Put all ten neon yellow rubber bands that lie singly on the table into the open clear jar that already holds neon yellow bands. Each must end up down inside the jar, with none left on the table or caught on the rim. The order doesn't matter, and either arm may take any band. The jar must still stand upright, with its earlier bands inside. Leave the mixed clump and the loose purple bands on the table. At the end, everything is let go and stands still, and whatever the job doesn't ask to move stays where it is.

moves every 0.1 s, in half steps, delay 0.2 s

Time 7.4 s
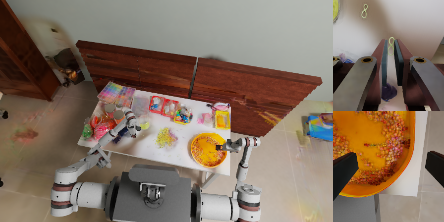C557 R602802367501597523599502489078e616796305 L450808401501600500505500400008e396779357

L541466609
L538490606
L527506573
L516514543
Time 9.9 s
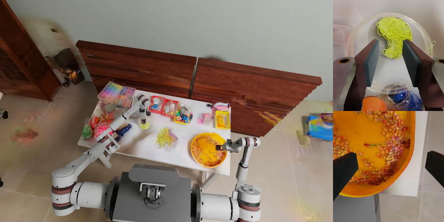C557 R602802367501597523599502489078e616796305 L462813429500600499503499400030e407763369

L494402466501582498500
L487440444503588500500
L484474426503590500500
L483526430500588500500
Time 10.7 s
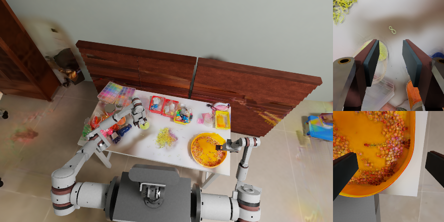C557 R602802367501597523599502489078e616796305 L460803409502600500410501455030e393762370

L495582496
L497562497
L498544496
L501522498e507520485
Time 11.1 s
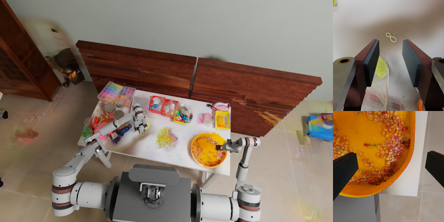C557 R602802367501597523599502489078e616796305 L459821408501600500409501459030e390769365

L498506499e508514491
hold
hold
hold
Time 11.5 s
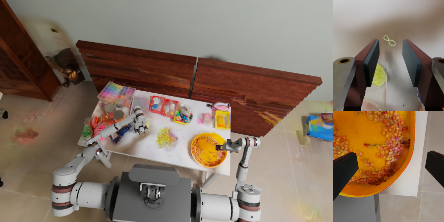C557 R602802367501597523599502489078e616796305 L459823408501600500409501459030e390772363

L502518501502498501505
L503538500500494500505
L503540497500494500500
L501536498500494500500
L500526497e510522482
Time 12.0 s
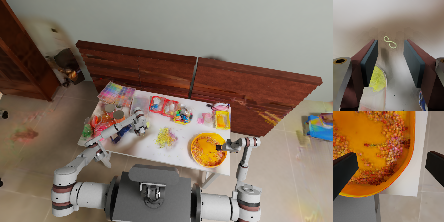C557 R602802367501597523599502489078e616796305 L459829409501600500410501456033e390774361

L498516499e511520483
L501510498
hold
hold
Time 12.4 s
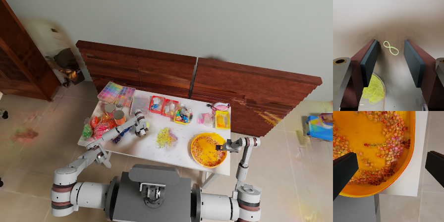C557 R602802367501597523599502489078e616796305 L459833408501600500411501455034e391777359

hold
L500500500500500500466
L500502500500500500466
L500502500500500500478
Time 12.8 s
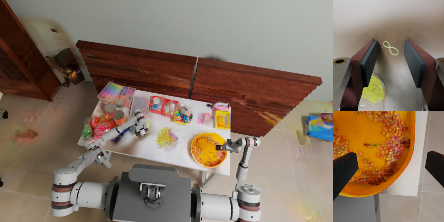C557 R602802367501597523599502489078e616796305 L459832408501600500411500454023e392777359

L501504496500500500484
L500498500500500500484
L500502500500500500484
hold
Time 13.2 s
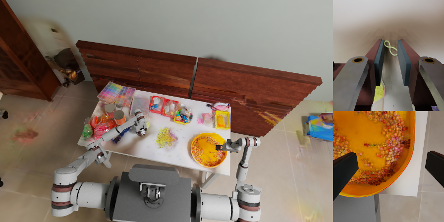C557 R602802367501597523599502489078e616796305 L459832409501600500411501454017e392777359

L500478500
L500458500
L502420501
L502390501
L504378514501474498490
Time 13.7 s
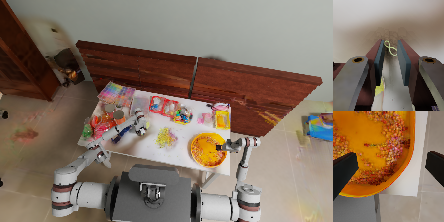C557 R602802367501597523599502489078e616796305 L458824408500600500411500455017e393774362

L506374521501450498490
L511400543503448500490
L516428564501448498490
L516482574500450500490
